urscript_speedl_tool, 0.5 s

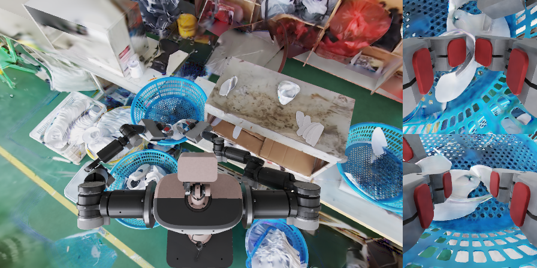R -123 1328 780, -52 62 59, 73 -4 69, 63. L -209 1343 745, 44 80 42, 56 12 -82, 9. Camera 1028, 0 88 47, 100 0 0

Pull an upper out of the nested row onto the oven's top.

speedl(in_tool([0.000, 0.000, 0.000, 0.00, 0.00, 0.00]), a=5) # right
rq_move(105) # right
speedl(in_tool([0.006, -0.039, -0.039, 0.00, 0.00, 0.00]), a=5) # left
rq_move(234) # left
